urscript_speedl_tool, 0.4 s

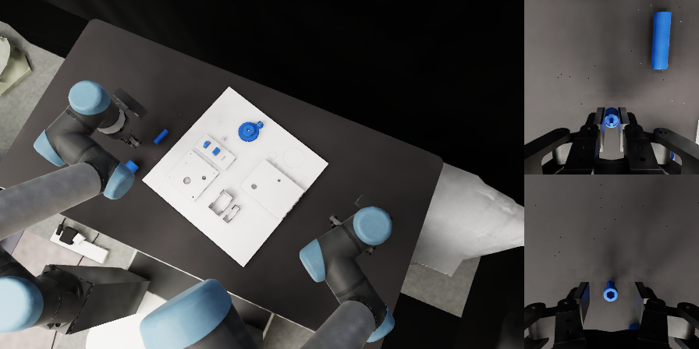R 226 1090 98, 0 100 0, 76 0 -65, 39. L -375 1087 374, 0 100 0, 77 0 -64, 12. Camera 1130, 0 97 24, 100 0 0

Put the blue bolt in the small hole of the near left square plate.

speedl(in_tool([0.000, 0.000, 0.000, 0.00, 0.00, 0.00]), a=5) # right
rq_move(137) # right
speedl(in_tool([0.007, 0.004, -0.001, 0.00, 0.00, 0.00]), a=5) # left
rq_move(254) # left
